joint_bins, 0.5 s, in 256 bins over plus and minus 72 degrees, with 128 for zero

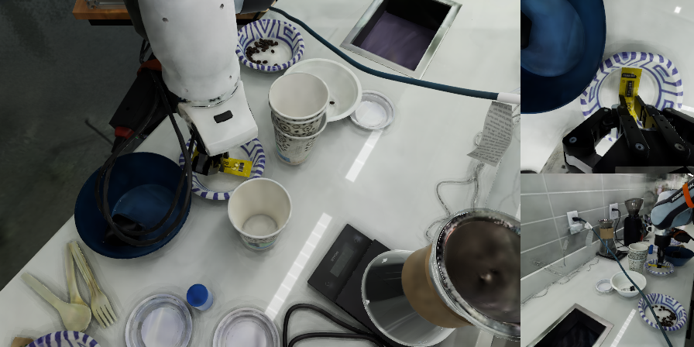R joints 5 38 12 -89 -10 125 -51, 676 174 38, -2 -1 -100, -95 31 2, 19. Camera 959 240 540, -46 1 -89, 1 100 0

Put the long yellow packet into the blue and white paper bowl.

128 128 128 128 128 128 127 123
